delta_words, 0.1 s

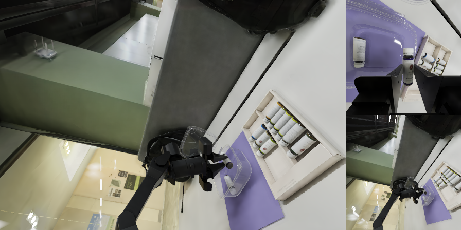R -347 296 433, 28 93 22, 92 -33 21, 20. Camera 390, -45 13 88, 29 96 0

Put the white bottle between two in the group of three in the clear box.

R left 14 down 14 away 9 tipaway 3 cw 8 tipright 1 close 6
